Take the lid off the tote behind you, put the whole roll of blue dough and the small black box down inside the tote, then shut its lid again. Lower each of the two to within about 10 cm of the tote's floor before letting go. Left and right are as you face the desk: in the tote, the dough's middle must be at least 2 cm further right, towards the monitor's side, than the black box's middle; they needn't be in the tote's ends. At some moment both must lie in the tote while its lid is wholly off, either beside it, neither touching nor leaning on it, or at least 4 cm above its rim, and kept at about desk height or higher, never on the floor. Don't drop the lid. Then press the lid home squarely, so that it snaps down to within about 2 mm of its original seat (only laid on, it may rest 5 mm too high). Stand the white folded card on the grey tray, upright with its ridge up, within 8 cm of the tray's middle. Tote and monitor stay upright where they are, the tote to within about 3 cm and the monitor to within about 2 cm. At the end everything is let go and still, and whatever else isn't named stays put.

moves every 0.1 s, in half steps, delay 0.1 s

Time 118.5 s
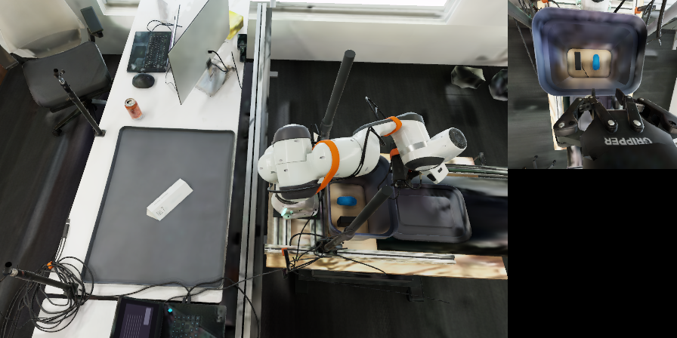C564 R641787380485598511506490599051e533705357

R580420438495502504495
R549450457490502505500
R522474471488500509500
R508488479488500509500
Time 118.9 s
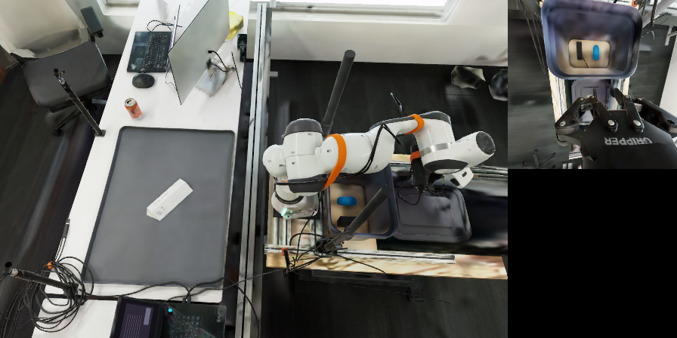C564 R651778375488598513505487599046e539703360

R502490478489502510500
R501490475490502508500
R502490478491502506500
R504494486495502504500
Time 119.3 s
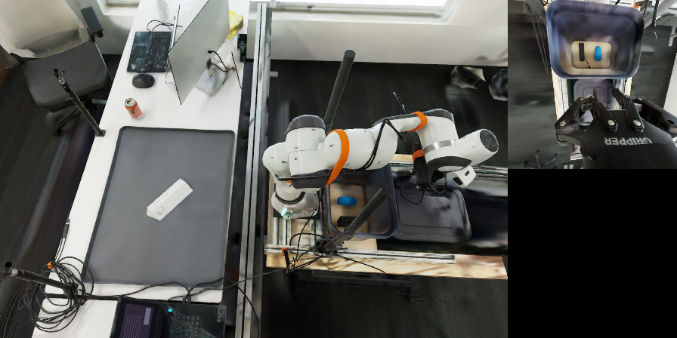C564 R651777373485598511506490599046e541703363

R501498494
hold
hold
hold
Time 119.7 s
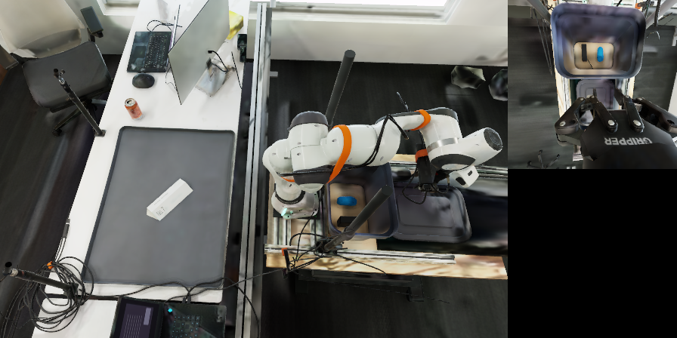C564 R652777372484598509507492599046e543702364

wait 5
R502498501e499500502
R512494500e507496516
R528492496500502496500e518490539
R550490491500502493500e536484568
